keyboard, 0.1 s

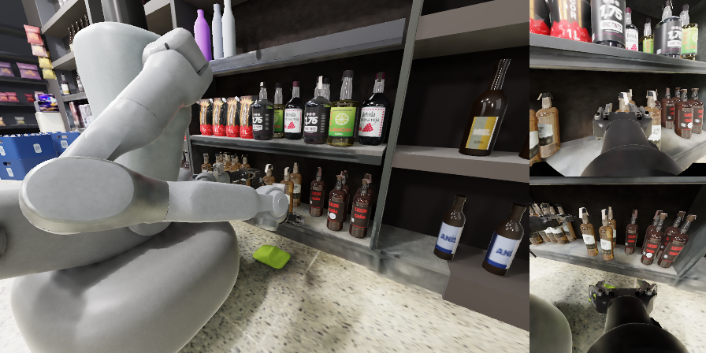R 89 390 688, 27 59 76, 95 -3 -32, 97. L -31 279 1030, 80 -3 60, 60 0 -80, 47. Camera 517, 0 29 96, 100 0 0

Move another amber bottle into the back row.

-
